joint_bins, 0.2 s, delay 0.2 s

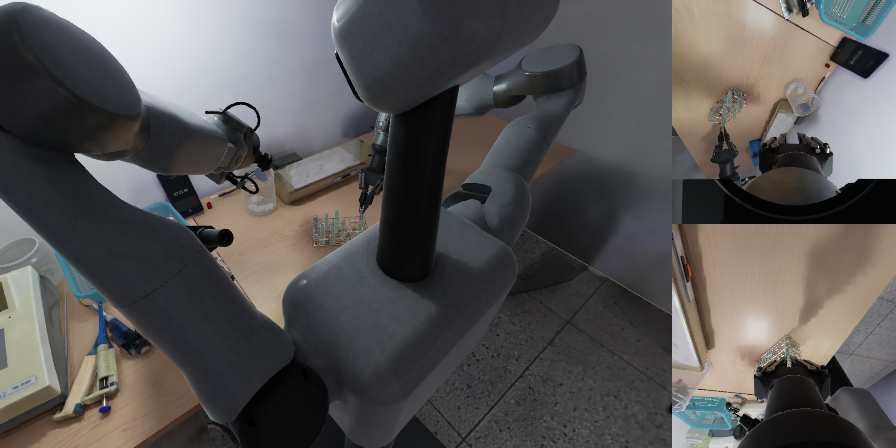R joints 102 26 -149 101 -130 -8 70, 348 -301 81, -10 49 -87, -98 -20 0, 10. L joints 89 81 -64 -108 61 -2 -6, 517 -113 250, 49 -59 -64, 87 35 35, 28. Camera -160 258 733, 54 -49 -69, -67 -74 0

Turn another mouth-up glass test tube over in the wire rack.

134 130 128 127 132 130 134 0 135 118 118 128 136 118 134 80
